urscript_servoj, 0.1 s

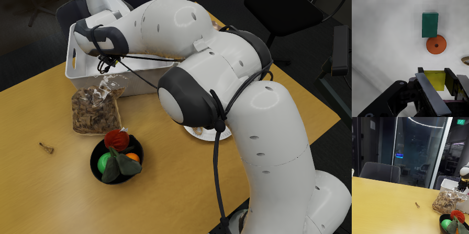R joints -5 42 2 -76 -1 128 -22, 779 -41 75, 17 1 -99, -32 95 -4, 30. Camera 127 204 763, 37 -32 -87, -66 -75 0
servoj([-0.0819, 0.7281, 0.0319, -1.3321, -0.0141, 2.2413, -0.3811])
rq_move(164)

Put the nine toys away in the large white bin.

servoj([-0.0676, 0.8359, 0.0145, -1.2341, -0.0286, 2.2515, -0.3467])
rq_move(254)
